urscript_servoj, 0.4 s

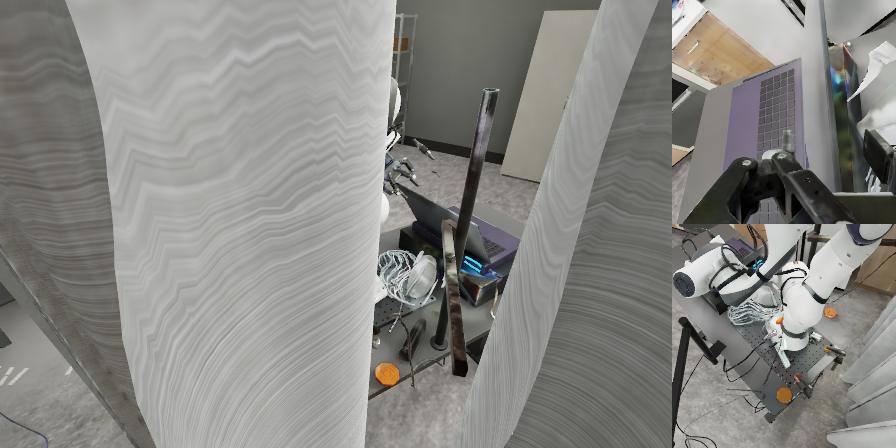R joints -122 -36 -6 -162 -54 97 -5, -314 -79 325, -48 65 -59, 81 7 -58, 54. Camera 391 693 805, -41 -75 -52, -88 48 0
servoj([-2.1322, -0.6308, -0.0990, -2.8208, -0.9420, 1.6886, -0.0875])
rq_move(97)

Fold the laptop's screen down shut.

servoj([-2.1759, -0.6316, -0.1521, -2.8611, -1.0103, 1.7542, -0.0768])
rq_move(140)
